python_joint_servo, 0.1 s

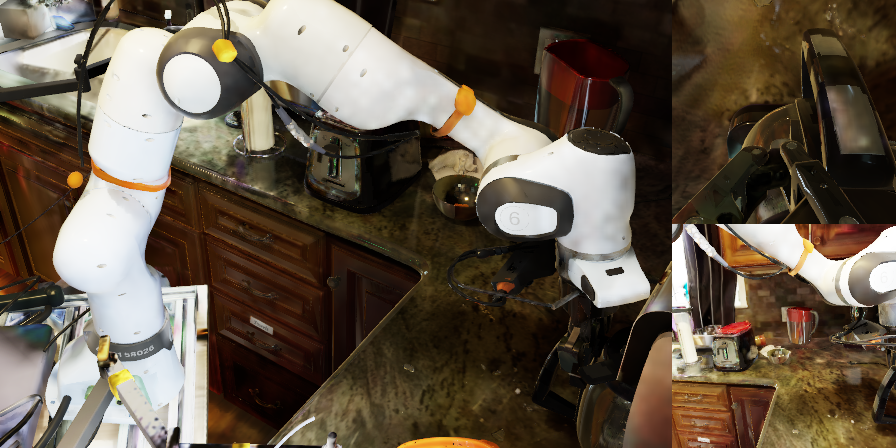R joints -12 19 -11 -102 1 131 20, 629 -258 142, 11 -9 -99, 68 73 1, 44. Camera 202 -937 902, 10 81 -58, 99 -13 0
arm.servo_j([-0.211, 0.337, -0.186, -1.776, 0.025, 2.279, 0.347])
arm.gripper.move(0.044)

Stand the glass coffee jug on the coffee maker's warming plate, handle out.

arm.servo_j([-0.195, 0.300, -0.196, -1.806, -0.010, 2.303, 0.371])
arm.gripper.move(0.043)
